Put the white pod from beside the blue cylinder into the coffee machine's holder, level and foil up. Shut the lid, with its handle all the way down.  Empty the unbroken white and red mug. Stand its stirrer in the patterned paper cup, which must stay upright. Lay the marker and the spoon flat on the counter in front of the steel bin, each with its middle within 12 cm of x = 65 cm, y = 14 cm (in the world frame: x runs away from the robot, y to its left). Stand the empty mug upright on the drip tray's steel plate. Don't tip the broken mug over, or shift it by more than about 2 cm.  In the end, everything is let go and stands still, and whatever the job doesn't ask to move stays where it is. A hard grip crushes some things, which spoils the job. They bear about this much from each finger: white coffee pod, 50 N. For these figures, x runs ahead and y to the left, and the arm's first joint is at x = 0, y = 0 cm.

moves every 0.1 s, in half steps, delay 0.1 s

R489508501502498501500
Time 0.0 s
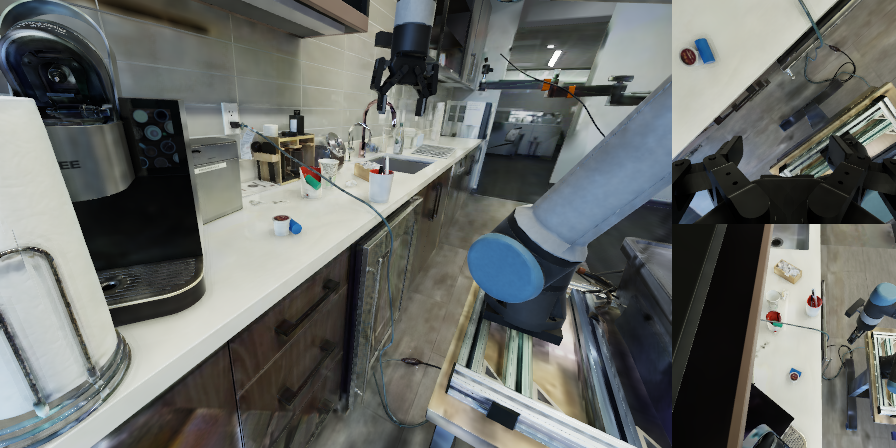C523 R533503414499600498596502530085

R478518501504496501500
R453542501511490506500
R434562503514486507500
R406586502520480511500
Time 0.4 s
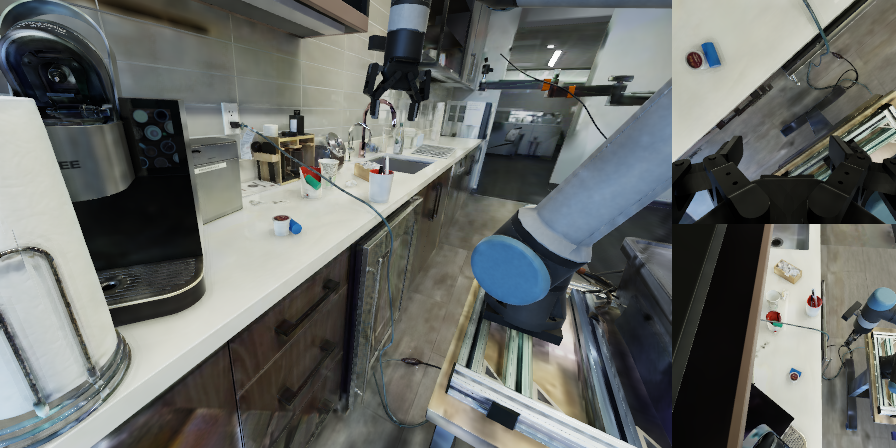C523 R527507414496600503594503533085

R391598503521478512500
R383608502523476512500
R383608502523478512500
R383608502523476512500
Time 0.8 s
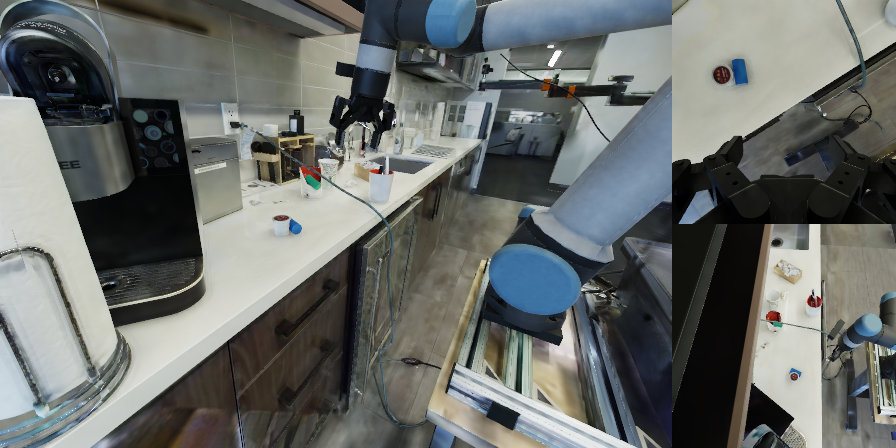C523 R507524416487598516588504547085

R381608502525476513500
R383608502525476513500
R386608501523478512500
R399596499520480509500
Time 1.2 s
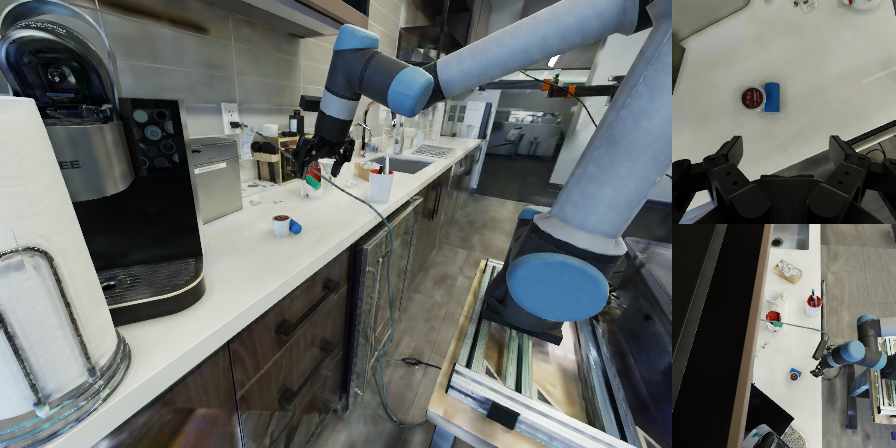C523 R485543416475592529580503560085

R411586499518482508500
R441560499513486505500
R462544500509490503500
R486520497
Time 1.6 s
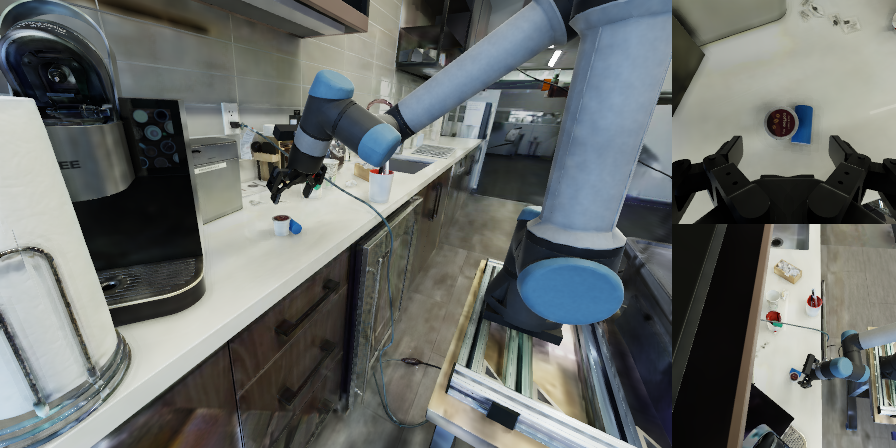C523 R469556417466587536573501568085

R496512499
R503506497
R503504499
R503504499
R503504499
R503504499
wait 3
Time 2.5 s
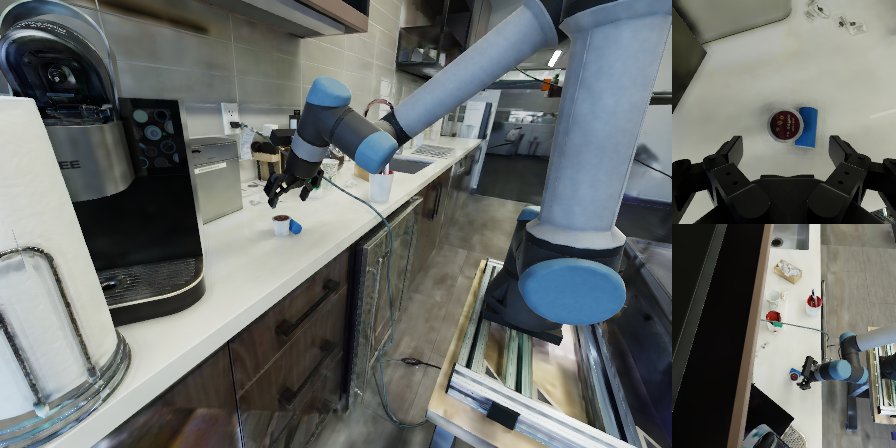C523 R468558417465587536572500569085

hold
R494514504500500500495
R488526511500500500495
R478546520500500500486
R473556529500500500491
R476550526500500500491
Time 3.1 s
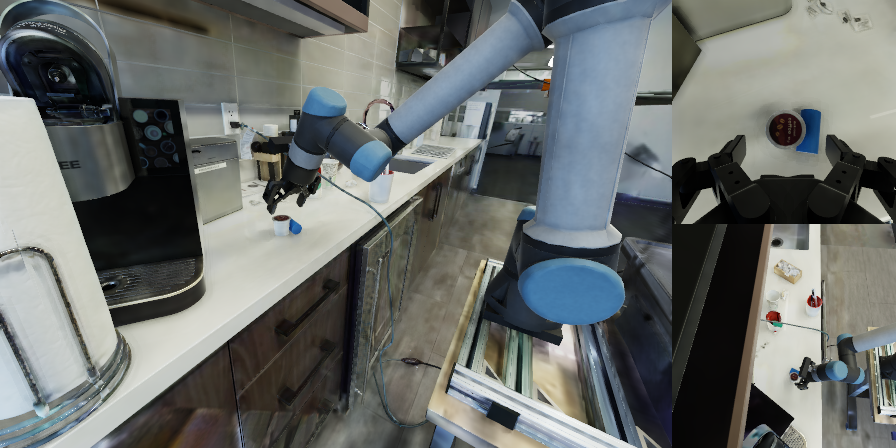C523 R466563419466587536572500569075

R483534518
R491512508499500502489
R494502504499500502490
R497496503499500502460
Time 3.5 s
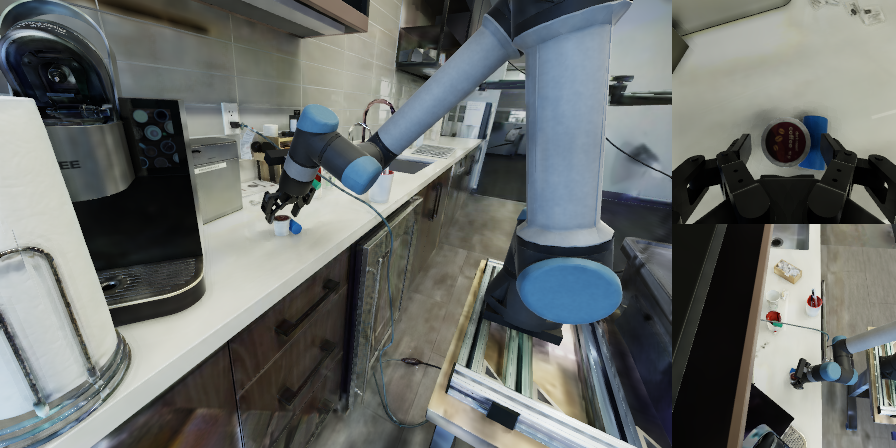C523 R464570421466587536572500569064

R497496501500500500460
R497496501500500500460
R497496501500500500460
R497498501500500500460
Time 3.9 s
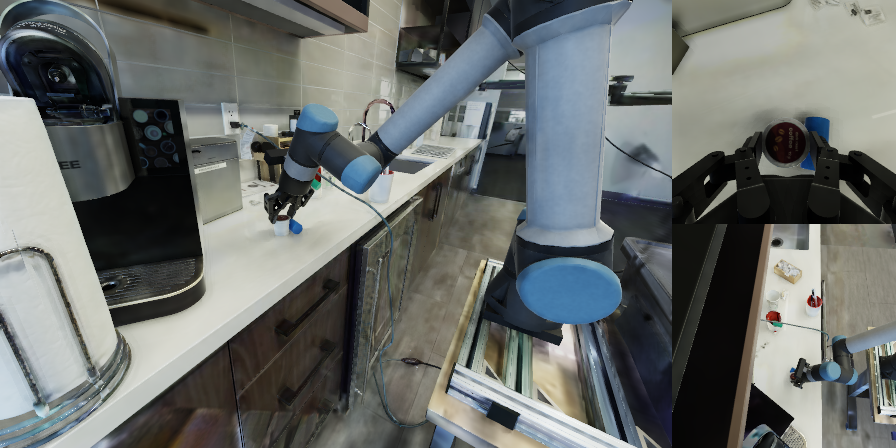C523 R463569422466587536572500569046

R497498501500500500460
hold
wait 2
R500488500
R500474500
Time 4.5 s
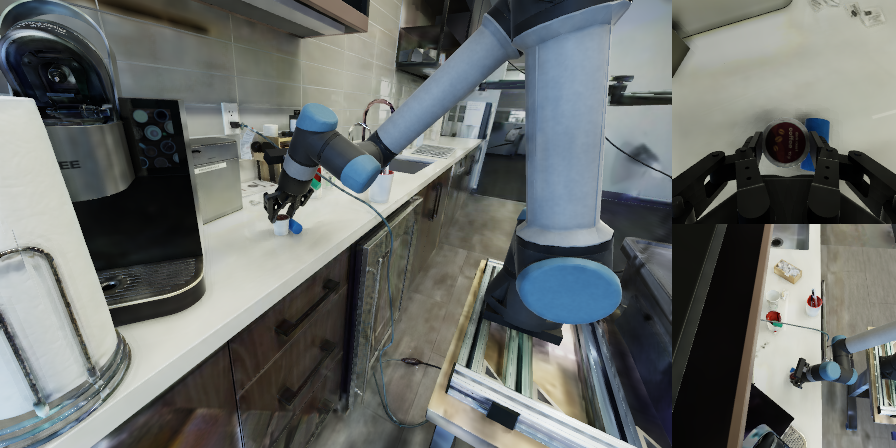C523 R463569422466587536572500569045

R499438496
R499412489
R495392460
R490390431
